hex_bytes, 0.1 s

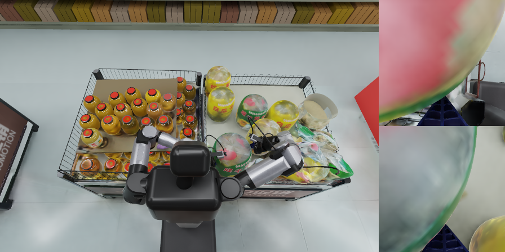R 408 1230 530, -55 79 27, 40 -3 91, 0. L 175 1234 406, 56 83 5, 12 -2 -99, 0. Camera 1480, 0 87 49, 100 0 0

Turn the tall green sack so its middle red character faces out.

7F57F47F6800800800FFF7FF7ED7F77FC7F67F9FFF
